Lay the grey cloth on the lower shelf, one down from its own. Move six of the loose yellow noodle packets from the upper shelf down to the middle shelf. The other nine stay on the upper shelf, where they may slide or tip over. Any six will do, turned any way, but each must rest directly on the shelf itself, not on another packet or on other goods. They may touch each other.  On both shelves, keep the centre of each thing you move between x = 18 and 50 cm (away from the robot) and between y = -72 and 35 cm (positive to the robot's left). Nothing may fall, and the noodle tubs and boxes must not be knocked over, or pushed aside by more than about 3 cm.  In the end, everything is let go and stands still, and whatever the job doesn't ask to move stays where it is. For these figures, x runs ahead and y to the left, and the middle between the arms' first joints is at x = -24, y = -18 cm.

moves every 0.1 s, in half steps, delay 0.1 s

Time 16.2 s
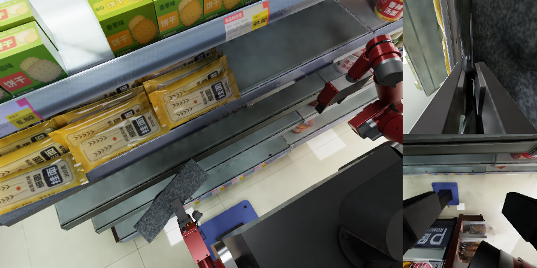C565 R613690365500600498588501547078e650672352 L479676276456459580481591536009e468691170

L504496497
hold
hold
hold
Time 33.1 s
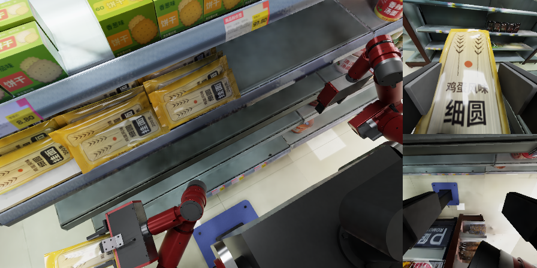C565 R613690365500600498588501547078e650672352 L429673244412535467462493592064e471694225

hold
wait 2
L495500504497502501490e496500498
L481500515495508504490e488502493
L463498530493516508490e475506487
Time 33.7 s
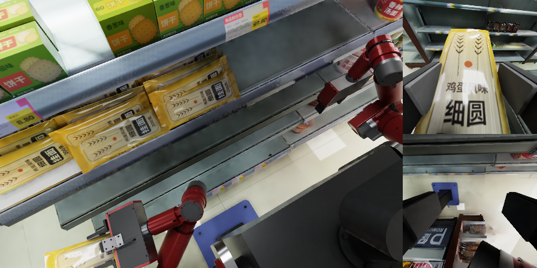C565 R613690365500600498588501547078e650672352 L427673246411533469466494594064e469694224

L448496545492524511490e462508482
L438498560491532513490e450508475
L430502574488536514490e441506470
L428508586486542513490e432504465
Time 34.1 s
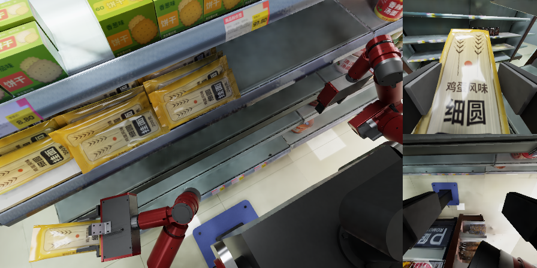C565 R613690365500600498588501547078e650672352 L414673260403523490489499599064e459695219

L431518594486546513490e423500461
L435528599485548510490e415494459
L441538600484550505490e413486459
L450546596486550501490e411480458
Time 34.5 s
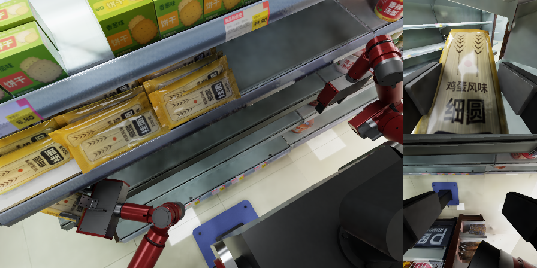C565 R613690365500600498588501547078e650672352 L400680283405519525528511595064e443694211

L458554586486548497490e408472459
L462562575484544491490e410464460
L468562562486542488490e412456461
L474560547488538484490e416450461
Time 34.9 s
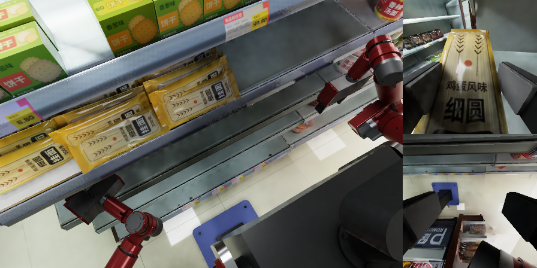C565 R613690365500600498588501547078e650672352 L393694301422530555561516577063e424687202

L478556531490534481490e422446464
L483548523491530479490e429442468
L484542512491524479490e436442475
L488530505493520480490e446444478
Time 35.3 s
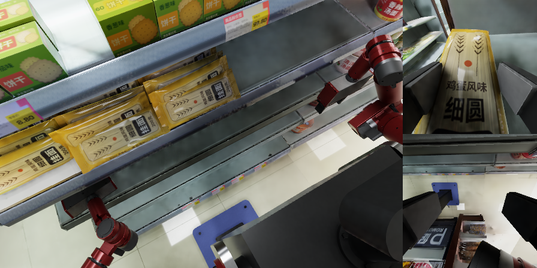C565 R613690365500600498588501547078e650672352 L390706308444546569580508559063e409676195

L490520501494516481490e454446480
L491512500498512483490e463452484
L493506496498510487490e471460486
L496504495499506490490e480472491
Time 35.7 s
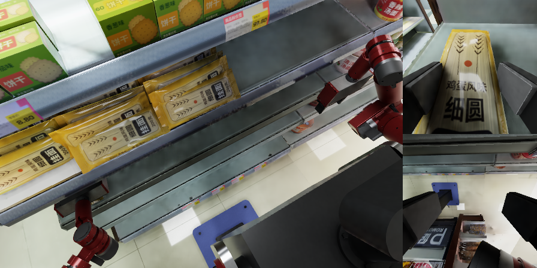C565 R613690365500600498588501547078e650672352 L390710308459555573587498550063e401666192

L496502498498502495490e489484496
Le496494500
hold
hold
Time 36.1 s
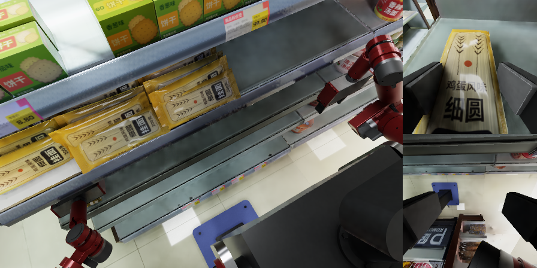C565 R613690365500600498588501547078e650672352 L389710308461556573587496549063e399664191

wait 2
L500506500
L500514500
L500510500500500500516
L500502500500500500517
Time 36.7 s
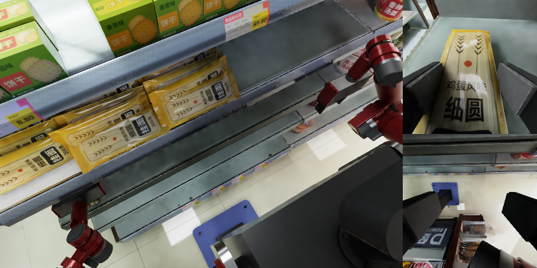C565 R613690365500600498588501547078e650672352 L389711308461556573587497549072e399664191

L500500500501500498507
hold
hold
hold
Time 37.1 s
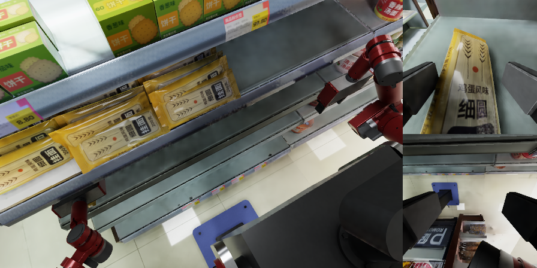C565 R613690365500600498588501547078e650672352 L389711308461556573587496549079e399663191

L500492500
L500482500
L506464489
L511450479
L503466495507516504500e475448475
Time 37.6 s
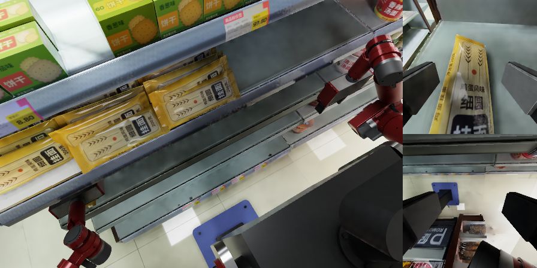C565 R613690365500600498588501547078e650672352 L390704305461556573587496549079e397660189

L492482514517530507500e481450464
L487496502512528507500
L493504492509526505500
L500498487507524504500
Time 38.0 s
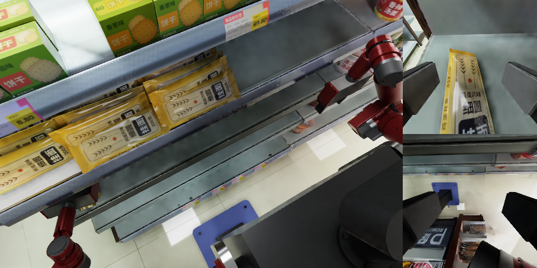C565 R613690365500600498588501547078e650672352 L390701307480545587597495525079e396653180

L506496481505520503500
L511490476505520503500
L513488473505520503500
L514484469505518503500
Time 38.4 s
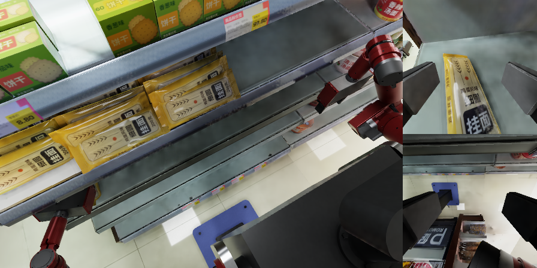C565 R613690365500600498588501547078e650672352 L393697303494541591600496509079e401654172

L515480467505518503500
L519480465505518503500
L519478465505516503500
L520476463505518503500
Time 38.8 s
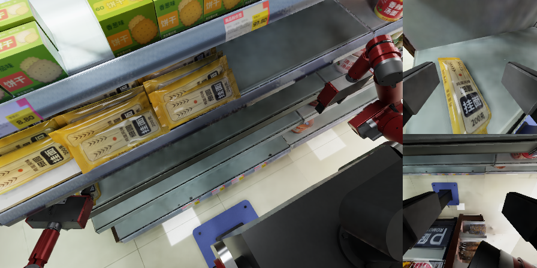C565 R613690365500600498588501547078e650672352 L398692296506536593600499494079e406655164

L521476461504518505500
L521474461504516505500
L523474462505516503500e530510473
L522474460504516505500e532510474
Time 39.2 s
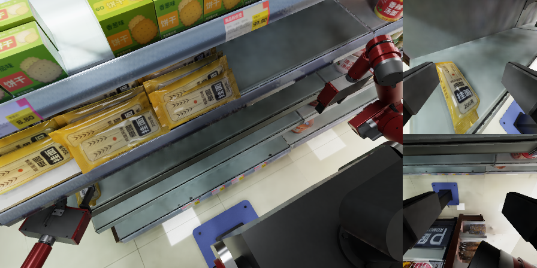C565 R613690365500600498588501547078e650672352 L403687288517534593598502481078e411655158

L520470459504516505500
L524470461504516505500
L524470461504516505500
L526470460504516505500
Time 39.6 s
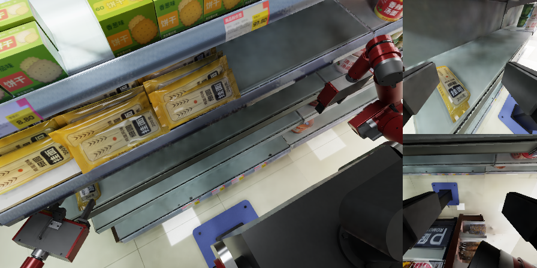C565 R613690365500600498588501547078e650672352 L408680280528531591595506469078e416655153

L526470460504516505500
L525470461504516505500
L526472464503516506500
L530472466502518508500
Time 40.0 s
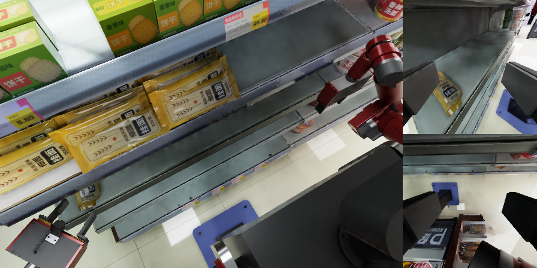C565 R613690365500600498588501547078e650672352 L415673271538530588590511457078e420654150

L529472468502518508500e509502496
L529474472502518508500e503502499
L528472479502518508500
L529472484501520510500
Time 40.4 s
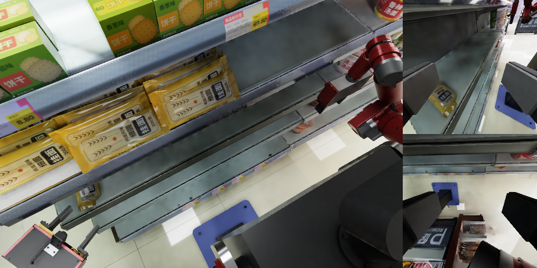C565 R613690365500600498588501547078e650672352 L422666265550531581581518443078e420652149

L530472487501522510500
L530472491501522510500
L530472496503520511500
L530470500502520513500
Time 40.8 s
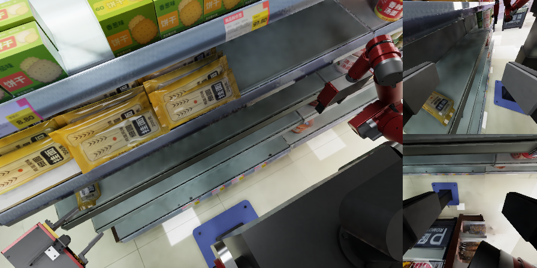C565 R613690365500600498588501547078e650672352 L429660263560534573569524432078e415649152

L528470504502520513500
L529470509503520511500
L530470512503520511500
L530470516502520513500
